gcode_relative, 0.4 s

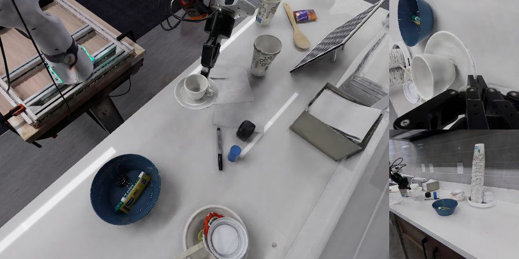R 520 196 135, 25 -70 -66, -24 62 -75, 6. Camera 773 -127 605, -30 34 -89, 74 67 0

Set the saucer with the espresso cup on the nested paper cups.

G91 G1 X-1.9 Y85.1 Z14.4 A0.5 B0.3 C13.0 S0.1
